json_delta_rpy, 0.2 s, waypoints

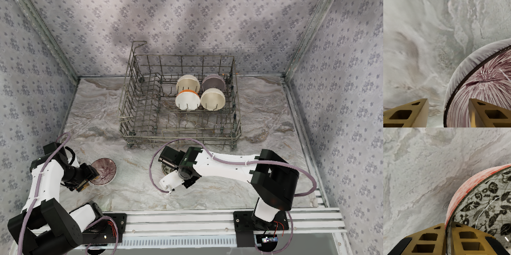R 163 -15 55, 16 13 -98, 79 58 21, 4. L 151 350 52, 13 -16 -98, 65 -74 20, 34. Camera -119 -48 902, 51 0 -86, -2 -100 -1

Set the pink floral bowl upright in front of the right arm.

{"right": {"position": {"x": -1.1, "y": -1.6, "z": 1.7}, "rotation": {"roll": -0.8, "pitch": 0.5, "yaw": 0.1}, "grip": 0.00}, "left": {"position": {"x": -1.1, "y": 0.8, "z": 4.1}, "rotation": {"roll": -0.1, "pitch": 0.1, "yaw": 0.1}, "grip": 0.36}}
